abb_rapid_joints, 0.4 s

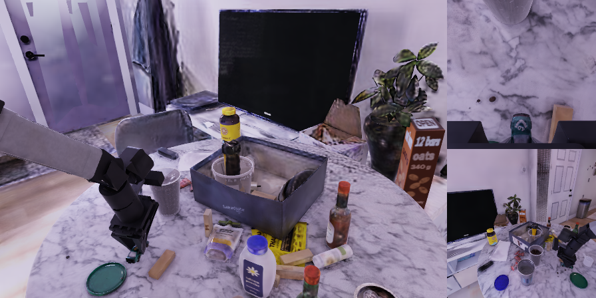R joints 12 122 77 -27 -4 -11, 403 91 45, 30 14 -94, 40 -92 -1, 23. Camera 150 -421 563, 67 59 -46, 63 -77 -6
MoveAbsJ [12.1,121.7,77.2,-26.7,-4.3,-10.6], vmax, fine, tool0;
g_MoveTo 23.1;

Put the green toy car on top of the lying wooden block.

MoveAbsJ [7.1,119.2,74.1,-24.0,-3.7,-9.7], vmax, fine, tool0;
g_MoveTo 0.0;
